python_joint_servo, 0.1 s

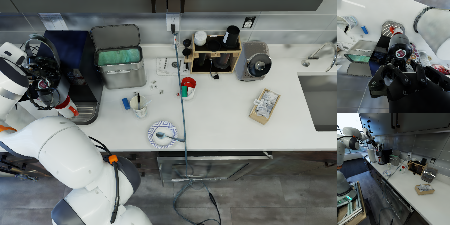R joints 22 30 32 -65 -36 110 40, 620 491 365, 45 6 -89, -23 97 -4, 64. Camera 143 -49 1061, 45 2 -89, 3 -100 0
arm.servo_j([0.378, 0.521, 0.566, -1.127, -0.622, 1.928, 0.697])
arm.gripper.move(0.064)

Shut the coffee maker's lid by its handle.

arm.servo_j([0.381, 0.540, 0.573, -1.096, -0.608, 1.909, 0.671])
arm.gripper.move(0.063)
